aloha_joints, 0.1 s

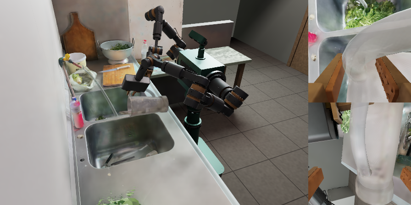R joints 47 88 130 108 128 20 -97, 398 48 562, 36 83 -43, 9 -49 -87, 72. L joints -39 76 16 -80 -129 62 38, 520 98 538, 22 -44 -87, -96 8 -28, 27. Camera 787 1241 1271, -28 -77 -57, -94 34 0
[-0.678, 1.321, 0.285, -1.392, -2.256, 1.090, 0.665, 0.37, 0.826, 1.541, 2.276, 1.891, 2.238, 0.346, -1.698, 1.00]

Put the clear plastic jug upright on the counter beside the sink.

[-0.680, 1.324, 0.284, -1.382, -2.257, 1.092, 0.668, 0.00, 0.827, 1.541, 2.277, 1.890, 2.237, 0.336, -1.692, 1.00]
